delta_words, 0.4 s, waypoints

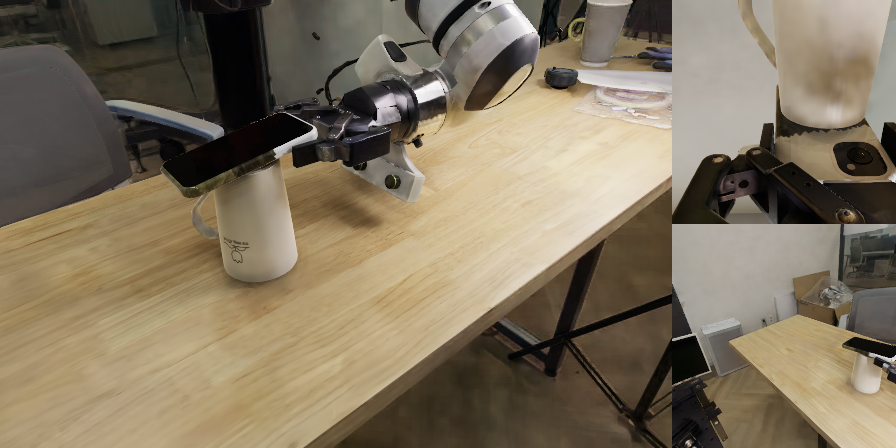R -74 198 445, -79 -5 -61, 61 0 -79, 76. Camera 332, -3 56 83, 100 5 0

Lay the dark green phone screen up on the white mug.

R right 1 down 9 away 1 tipaway 1 cw 1 tipright 2 close 41
